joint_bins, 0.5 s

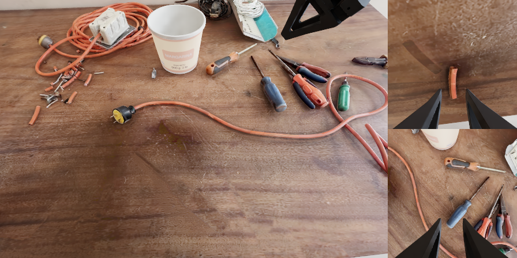R joints -104 51 92 -122 -101 -23 68, 502 -139 179, 28 32 -91, 75 -67 0, 28. L joints 72 -122 -95 111 85 -18 -67, 218 549 30, 0 -1 -100, -13 -99 1, 32. Torso joints 140. Base. Camera 219 26 340, 50 -1 -87, 0 -100 0

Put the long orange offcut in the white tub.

128 128 128 128 128 128 128 77 128 132 122 130 124 133 133 86 128 128 128 128
